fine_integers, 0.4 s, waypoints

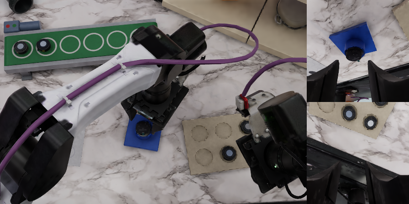R 171 -197 117, 28 17 -94, 51 -86 0, 43. L 279 32 62, -1 0 -100, -52 -85 0, 47. Camera 23 18 853, 35 0 -94, 3 -100 1
17140,-19679,11737,-29034,-8029,-4901,4319,27870,3180,6238,-30228,8547,230,4692

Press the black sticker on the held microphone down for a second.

17122,-19701,11737,-29039,-8024,-4899,4386,27899,3153,6478,-30258,8556,140,4850
